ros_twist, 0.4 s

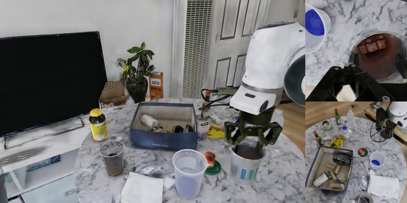R 368 140 220, -1 -3 -100, -77 -64 2, 61. Camera 262 617 595, 64 -62 -45, -70 -71 -2

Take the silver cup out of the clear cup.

twist: {linear: {x: -0.010, y: -0.006, z: -0.169}, angular: {x: 0.00, y: 0.00, z: 0.00}}
gripper: {position: 0.061}
